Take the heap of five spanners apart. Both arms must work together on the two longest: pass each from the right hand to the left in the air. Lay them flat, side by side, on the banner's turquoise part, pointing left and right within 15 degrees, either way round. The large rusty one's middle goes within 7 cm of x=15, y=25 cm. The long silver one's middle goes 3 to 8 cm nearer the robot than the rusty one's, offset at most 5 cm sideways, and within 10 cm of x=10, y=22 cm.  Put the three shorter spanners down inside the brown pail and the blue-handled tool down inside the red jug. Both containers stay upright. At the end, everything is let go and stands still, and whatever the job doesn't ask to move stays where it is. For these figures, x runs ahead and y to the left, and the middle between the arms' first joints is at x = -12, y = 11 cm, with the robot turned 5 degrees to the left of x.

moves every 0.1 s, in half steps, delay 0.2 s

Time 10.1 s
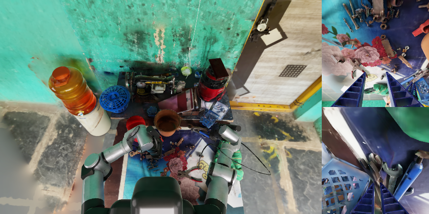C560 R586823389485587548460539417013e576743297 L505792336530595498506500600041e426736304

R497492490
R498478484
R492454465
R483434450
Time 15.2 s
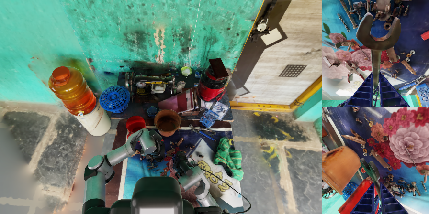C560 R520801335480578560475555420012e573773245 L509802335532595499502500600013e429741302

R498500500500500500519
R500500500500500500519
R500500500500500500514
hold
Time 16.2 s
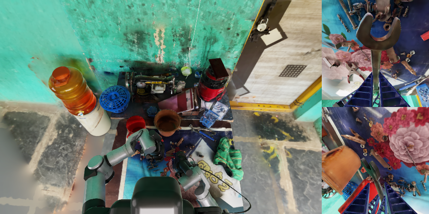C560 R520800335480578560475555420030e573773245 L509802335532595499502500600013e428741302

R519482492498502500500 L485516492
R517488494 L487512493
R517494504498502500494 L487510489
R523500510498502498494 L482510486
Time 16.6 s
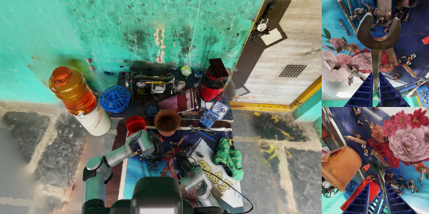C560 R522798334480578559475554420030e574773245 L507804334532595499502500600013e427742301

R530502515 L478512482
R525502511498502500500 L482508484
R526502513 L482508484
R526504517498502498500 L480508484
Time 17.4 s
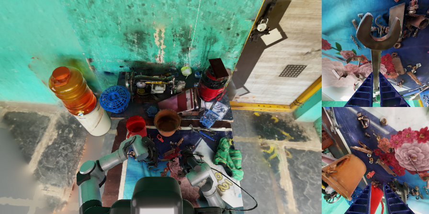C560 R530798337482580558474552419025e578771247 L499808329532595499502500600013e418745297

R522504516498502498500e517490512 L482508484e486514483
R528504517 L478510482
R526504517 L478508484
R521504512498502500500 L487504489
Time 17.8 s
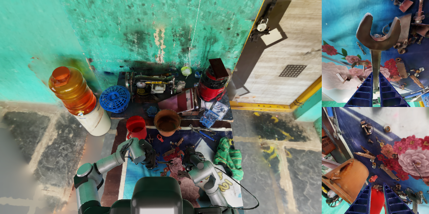C560 R535799340483580557472551419025e581769249 L495810325531595499502500600013e414747294

R521504512 L487504489
R524504516498502500500 L482506486500502500490
R528504517 L478510482
R528504517498502500500 L480508482
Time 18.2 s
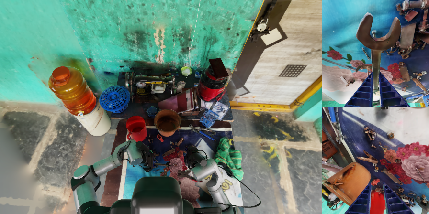C560 R539800343483581556471550418025e583768250 L491811323531595499503500600013e410748291

R521504512 L485506488
R520502514498504498500 L485506488
R522502516 L482506486
R528504517 L480508484
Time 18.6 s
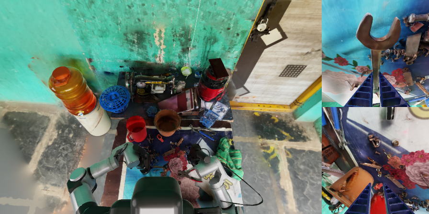C560 R544801346484582555470549418025e585767251 L487813320531595499503500600013e406748288

R528504517498502500500 L480508484
R519502512 L485504488
R519502512 L485504488
R524504514498502500500 L482506486
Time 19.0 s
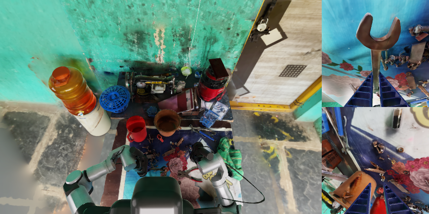C560 R548801348485583554470548418025e586766253 L483814317531595499503500600013e402748285

R528504517 L478510484
R528504517498504500500 L480508484
R519504512 L487504487
R520502514 L487506487
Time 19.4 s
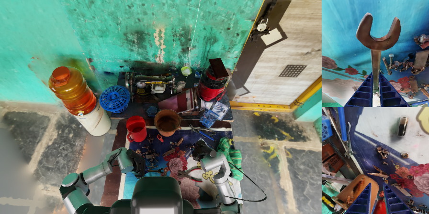C560 R553802351485583553469547417025e587765255 L479816314531595499503500600013e398748282

R524502516498502500500 L482506486
R528504517 L478508484
R526504517498502498500 L480508484e487506475
R519502512 L485506488e492508481
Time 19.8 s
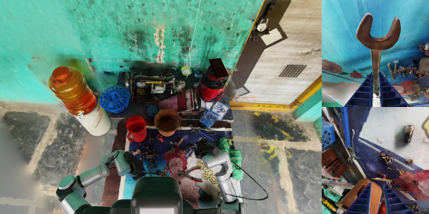C560 R557803354486584552467546417025e588764256 L476817311531595499503500600013e395748278

R519502512 L489508489498502500490
R524504514498502500500 L489510493
R528504517 L487512491
R528502517498504500500 L487512487
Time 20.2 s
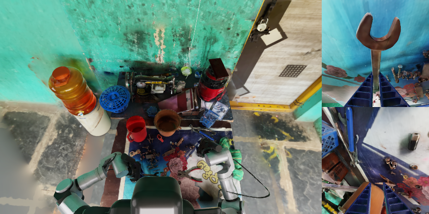C560 R561804356487585551467545417025e589763258 L473819309531595498505500600013e393748275

R521502512 L491508491
R519502512 L497510494
R522504516498502500500 L498512498
R528502517 L498514496
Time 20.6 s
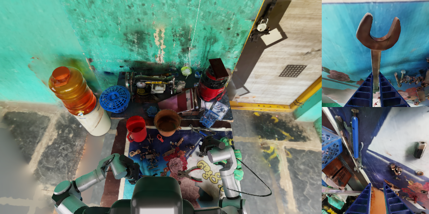C560 R565805359488585551466544417025e590761261 L470821307531595498504501600013e392748273

R526502517498502500500 L500514498
R519502512 L502512498
R519502512498502500500 L502508498
R524502516 L502506498
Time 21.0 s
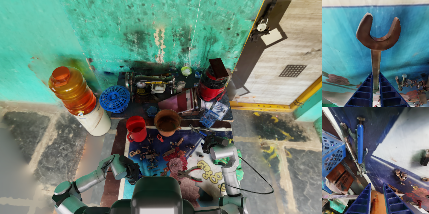C560 R570806362488586549465543417025e591760263 L470823307531595498504501600013e392749272

R528502517498504500500 L502506498
R526504517 L502506498
R519502512 L502504498
R519502512498502500500
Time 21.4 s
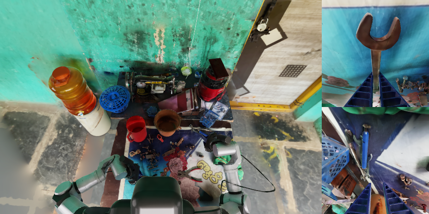C560 R574807364489587548464541417025e591758266 L470824307531595498504501600013e392749272

R524502516
R526502517498502500500
R528504515
R519502512500504500500
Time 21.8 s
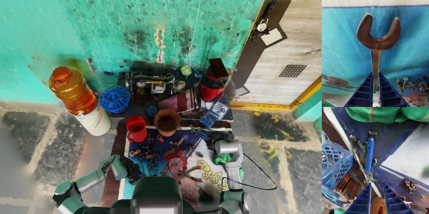C560 R579808367489588547463540416025e592757269 L470825307531595498504501600013e392750272

R519502512 L500502500500500500516
R522502516498502500500 L500500500500500500516
R526502517 L500500500500500500513
R526502517498502500500
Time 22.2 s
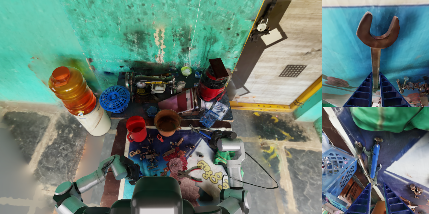C560 R582809369490588547462540417025e592755271 L470825307531595498504501600015e392750272

R519502512
R514504515
R514506521498502500500
R514508523
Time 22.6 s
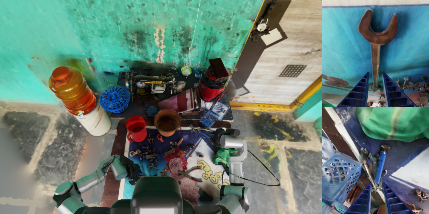C560 R587809372490588546461539417025e592753275 L470825307531595498504501600028e392750272

R514508523
R508512519
R502512520
R500512518
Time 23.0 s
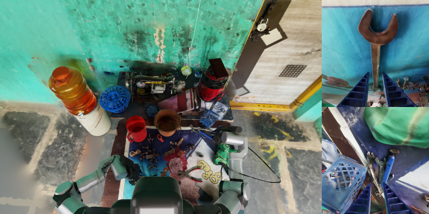C560 R590811377491589545460538417025e590750280 L470825307531595498504501600028e392750272

R502512516
R499510514
R499510510
R499510508
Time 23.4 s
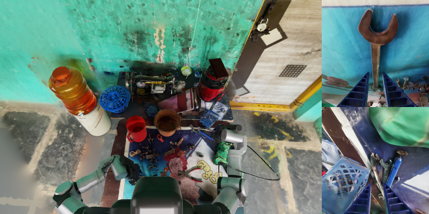C560 R590813380491589545460538417025e588749284 L470825307531595498504501600028e392750272

R501512506
R499510506
R499510506
R499508506
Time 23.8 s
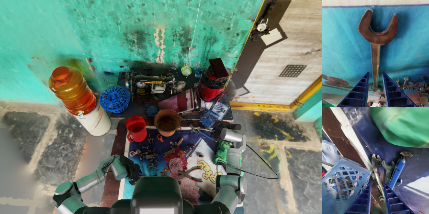C560 R590815382491589545460538417025e587748286 L470825307531595498504501600028e392750272

R500508504
R500508504
R498510504
R499508506
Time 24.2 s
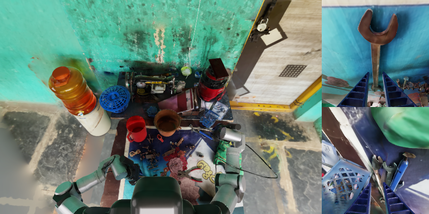C560 R590817383491589545460538417025e586747287 L470825307531595498504501600028e392750272

R498508504
R498508504
R498508504
R498508504
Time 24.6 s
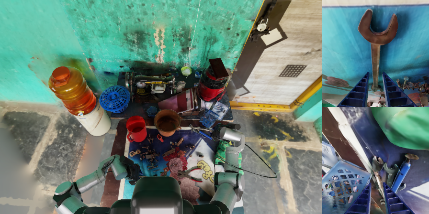C560 R590818384491589545460538417025e585747289 L470825307531595498504501600028e392750272

R498508504
R500506502
hold
hold
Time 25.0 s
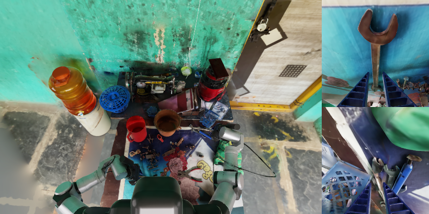C560 R590820385491589545460538417025e584746290 L470825307531595498504501600028e392750272

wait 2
R498506502 L498488502
R499510506 L496476504
R498508504 L499480506
R498506502 L505482510502500500512
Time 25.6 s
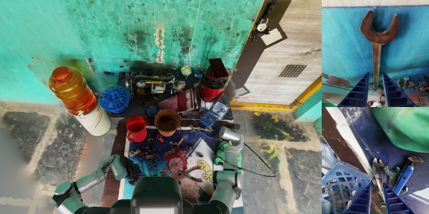C560 R590820385491589545460538417025e583745291 L470824306531595497504501600028e392749272

R498508502 L511478511500500500512
R498510504 L516472516502500500507
R498510504 L516474516
R498508504 L516474514
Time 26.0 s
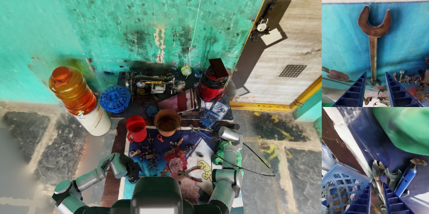C560 R590822386491589545460538416025e582744292 L471820308531595498504501600039e392748274

R498506502 L511480511
R498504502 L515482512
R498504502 L520484516
L522482520
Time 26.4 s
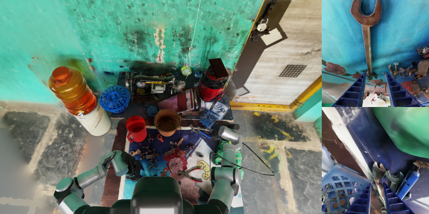C560 R590823387491589545460538416025e580743294 L473816311531595498504500600040e394747277

R498502500 L520482518
L522482518
R498502502 L522484518
R498504502 L520484518
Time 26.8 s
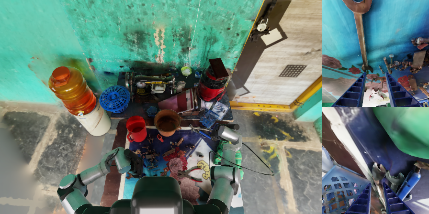C560 R590824387491589545460538416025e580742295 L477812314531595498504500600040e397747281

L515486512
R500502500498502500491 L518486514500502498500
R500504498498502500491 L520484516
R500504500500500500495 L520482518
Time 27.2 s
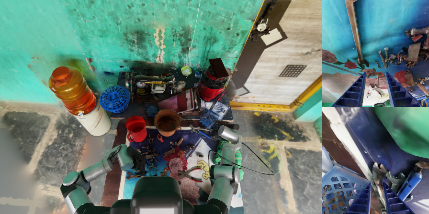C560 R590824387491589545460538417022e579741296 L481810316531595498505500600040e401747285

R502504500 L520482518
R500504498 L522484518e526504517
R500504498 L522484518e526504517
R500506498 L522482518
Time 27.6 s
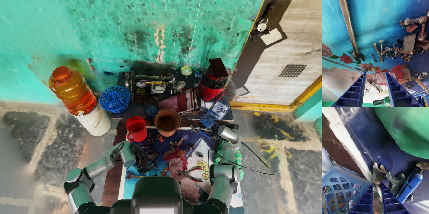C560 R590825388491589545460538416016e579741297 L484807319531595498505501600040e404747288

R500506498 L516484516
R500506496498500500485 L518486514
R500506496498500500485 L520484516
R500504496498500500491 L522482516
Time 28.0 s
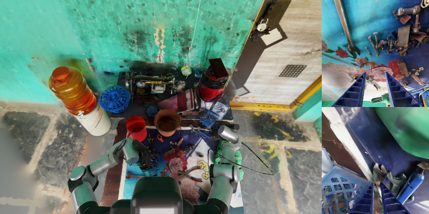C560 R590825388491589545460538417013e579740297 L488804323531595498505500600040e409747291

R500504496500502500491 L520484518
R500504498500502500491 L520484518
R500504498e498498502 L522482516
R500502496 L522482516
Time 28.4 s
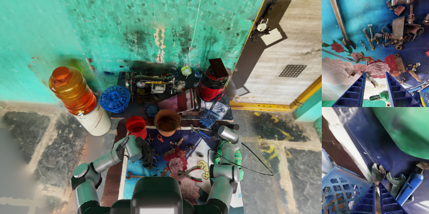C560 R590825388491589545459538417010e579741297 L492801326531595498505500600040e413745294

R500502496 L518486514
R500504496e498496504 L516486514
R500502496 L520484516
R500502496 L522482518500502500500
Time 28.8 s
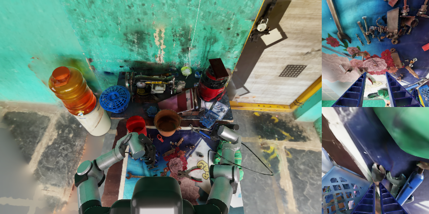C560 R590825388491589545460538417010e579741297 L496799329531595498505500600040e417744297

R502502498e497494506 L522482516
R502502498e497492508 L520482516
L522482516
L518486514
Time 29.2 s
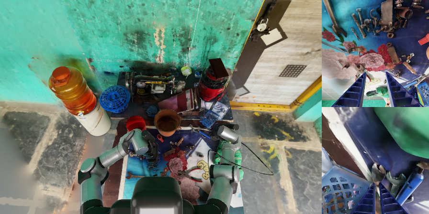C560 R590825388491589545460538417010e579741297 L499796331531595498506501600040e421742300

L518486514
L520484516
L517484512
R501492492 L509490507e503484510
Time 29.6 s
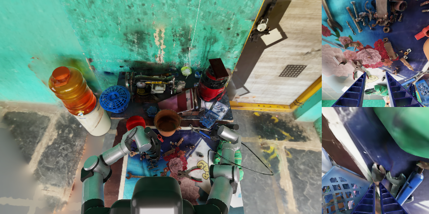C560 R590825388491589545460538417010e579741296 L504793335531595498506501600040e425740302

R501480488 L502496502e497486506
R503476494
R498472498
R495470494
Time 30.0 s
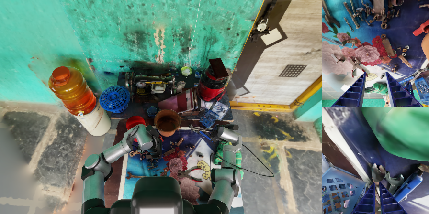C560 R589824385491590543459536416010e581745292 L505792336531595498506501600040e427737304

R493470491
R493466491
R493466491
R495466492
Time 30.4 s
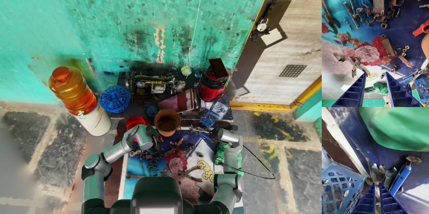C560 R588821381491590543459536416010e585749287 L505792336531595498506501600040e427737304

R498470496
R495472494
R493470491
R493470489
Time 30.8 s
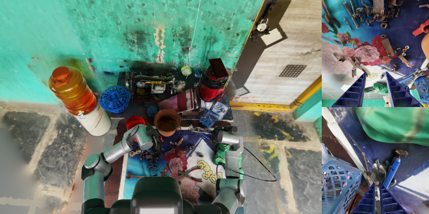C560 R587817378491590543460536416010e587751282 L505792336531595498506501600040e427737304

R495470492
R495472494
R495474494
R495476494
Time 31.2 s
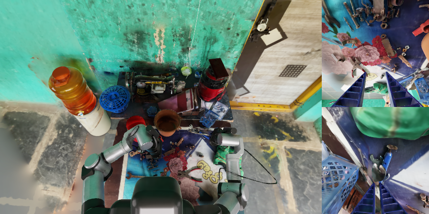C560 R585814374491590543460536416010e589753278 L505792336531595498506501600040e427737304

R496478496
R496478500
R498478500
R500478500
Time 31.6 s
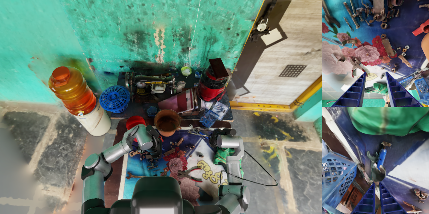C560 R583811371491590543460536416010e591754275 L505792336531595498506501600040e427737304

R500480500
R498482502
R498482502
R498482502
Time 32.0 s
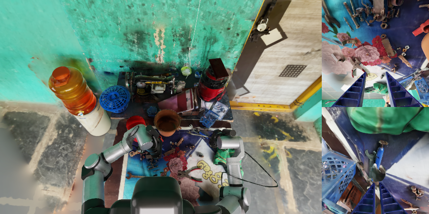C560 R583810369491590543460537416010e591754273 L505792336531595498506501600040e427737304

R498480502
R498480502 Le496490504
R500482504 Le496490504
R498482502
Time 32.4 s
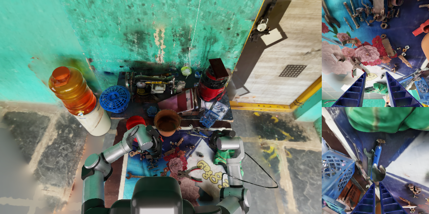C560 R582809368491590543460537416010e592755272 L505792336531595498506501600040e426737304

R498482502
R498482502
R498482502
R498482504
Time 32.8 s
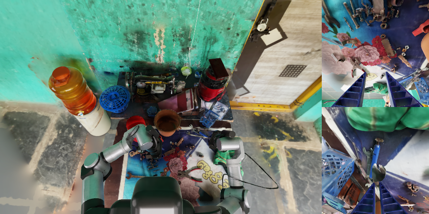C560 R581808367491590543460537416010e592755271 L505792336531595498506500600040e426736304

R501484506
R503486508
R503488508
R501488508
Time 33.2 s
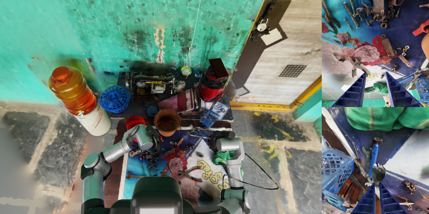C560 R581807366491590543460537416010e592755271 L505792336531595498506501600040e426736304

R501488508
R499490506
R499492506
R498494504
